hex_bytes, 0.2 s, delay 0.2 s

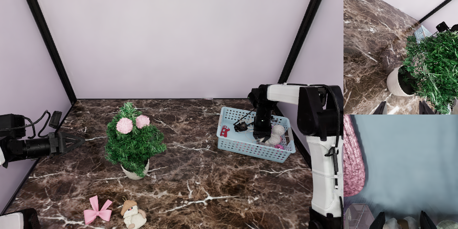R 390 651 594, 16 98 -8, 33 2 95, 44. L -315 493 440, 77 38 51, 59 -72 -36, 35. Camera 668, -1 65 76, 100 1 0

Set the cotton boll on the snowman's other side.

7F97F68058008008009A28008008008008008009A7
